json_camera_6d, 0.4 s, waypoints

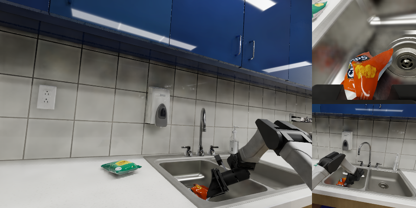R 244 420 695, -88 44 21, 44 54 71, 21. Camera 281, 8 -100 5
{"arm": {"position": [0.244, 0.420, 0.695], "rotation": [-0.198, -0.717, 0.669, 0.440, 0.545, 0.714], "gripper": 0.021}}

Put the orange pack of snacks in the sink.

{"arm": {"position": [0.244, 0.420, 0.694], "rotation": [-0.200, -0.715, 0.670, 0.449, 0.541, 0.712], "gripper": 0.044}}
